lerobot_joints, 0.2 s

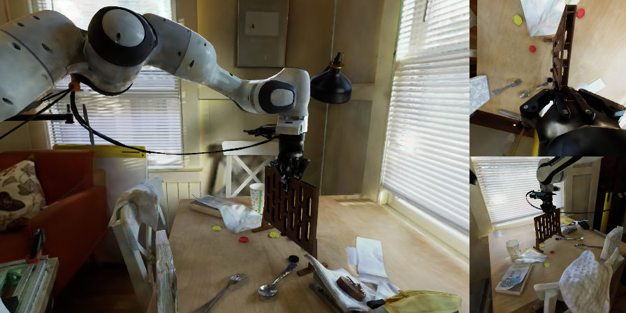R joints 31 53 -29 -66 24 112 91, 743 160 213, -1 0 -100, 100 3 -1, 15. Camera 268 -519 494, 39 89 -23, 92 -39 1
{"j1.pos": 30.5, "j2.pos": 52.5, "j3.pos": -29.5, "j4.pos": -65.9, "j5.pos": 24.2, "j6.pos": 112.5, "j7.pos": 90.7, "grip.pos": 17}

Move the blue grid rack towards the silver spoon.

{"j1.pos": 30.4, "j2.pos": 52.7, "j3.pos": -29.4, "j4.pos": -65.6, "j5.pos": 24.4, "j6.pos": 112.8, "j7.pos": 91.1, "grip.pos": 0}
